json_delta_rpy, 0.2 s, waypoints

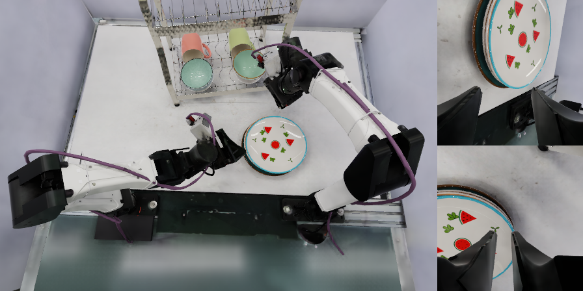R 331 -188 140, 31 12 -94, 61 -79 10, 19. L 161 -42 123, 57 -62 -54, 8 -61 79, 60. Camera -38 -2 827, 30 1 -95, 4 -100 0

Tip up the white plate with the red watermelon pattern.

{"right": {"position": {"x": -42.3, "y": -36.8, "z": 6.3}, "rotation": {"roll": 1.2, "pitch": 7.2, "yaw": -12.9}, "grip": 0.15}, "left": {"position": {"x": -0.3, "y": -0.2, "z": 0.2}, "rotation": {"roll": -0.1, "pitch": -0.1, "yaw": -0.1}, "grip": 0.66}}
